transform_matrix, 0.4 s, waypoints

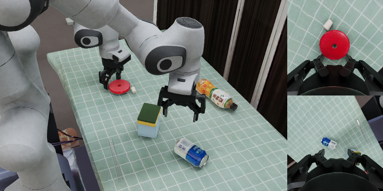R 449 -215 200, 0 0 -100, -81 58 0, 85. L 353 269 17, 1 -1 -100, -83 -56 0, 77. Camera 77 -880 901, 27 73 -63, 94 -35 0
right matrix: -0.581 -0.814 0.003 0.449 -0.814 0.581 0.000 -0.215 -0.001 -0.003 -1.000 0.200; gripper: 0.085
left matrix: 0.563 -0.826 0.012 0.353 -0.826 -0.563 -0.013 0.269 0.017 -0.003 -1.000 0.017; gripper: 0.077

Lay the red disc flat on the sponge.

right matrix: -0.580 -0.814 0.003 0.449 -0.814 0.580 -0.001 -0.215 -0.001 -0.003 -1.000 0.200
left matrix: 0.553 -0.833 -0.001 0.347 -0.833 -0.553 -0.004 0.272 0.003 0.003 -1.000 0.026; gripper: 0.066
